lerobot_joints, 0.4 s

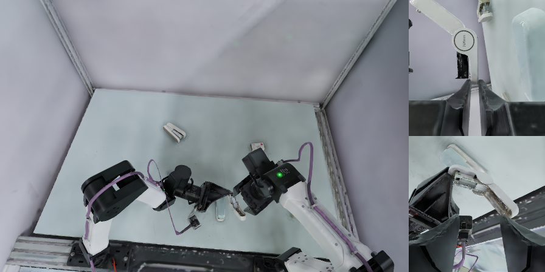R joints 33 72 63 -69 1 80, 180 -149 162, 19 10 -98, -72 -66 -21, 50. L joints -47 116 40 55 53 114, 225 -101 94, -19 -96 -20, 17 17 -97, 8. Camera -84 -28 938, 54 2 -84, 7 -100 2
{"right_j1.pos": 33.1, "right_j2.pos": 72.0, "right_j3.pos": 62.9, "right_j4.pos": -69.0, "right_j5.pos": 0.7, "right_j6.pos": 80.4, "right_grip.pos": 57, "left_j1.pos": -46.6, "left_j2.pos": 115.8, "left_j3.pos": 40.1, "left_j4.pos": 54.6, "left_j5.pos": 52.8, "left_j6.pos": 114.5, "left_grip.pos": 9}

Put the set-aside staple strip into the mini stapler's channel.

{"right_j1.pos": 36.2, "right_j2.pos": 70.4, "right_j3.pos": 65.2, "right_j4.pos": -70.8, "right_j5.pos": 1.6, "right_j6.pos": 60.3, "right_grip.pos": 57, "left_j1.pos": -46.6, "left_j2.pos": 115.8, "left_j3.pos": 40.1, "left_j4.pos": 54.6, "left_j5.pos": 52.8, "left_j6.pos": 114.5, "left_grip.pos": 0}
